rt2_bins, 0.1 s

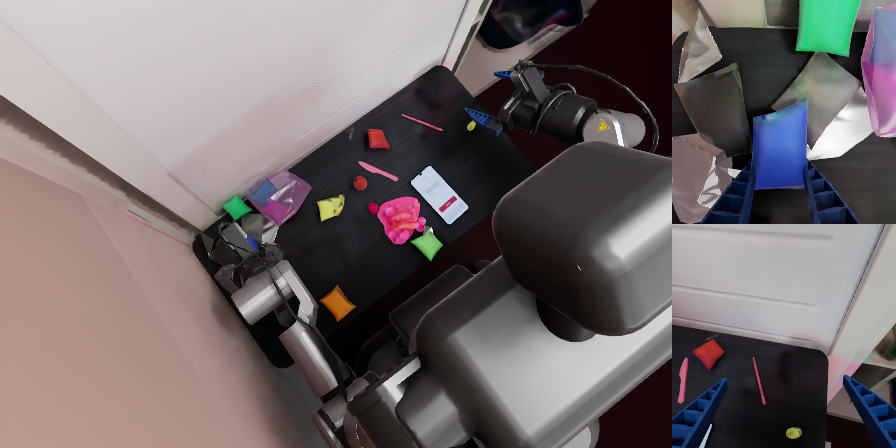R 341 -313 191, 79 22 -57, 26 -97 -2, 101. L 364 288 26, 42 3 -91, 8 -100 0, 36. Camera 155 207 1243, 13 -10 -99, -58 -81 0

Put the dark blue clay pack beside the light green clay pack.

0 128 128 128 128 128 128 0 126 124 138 127 116 124 255
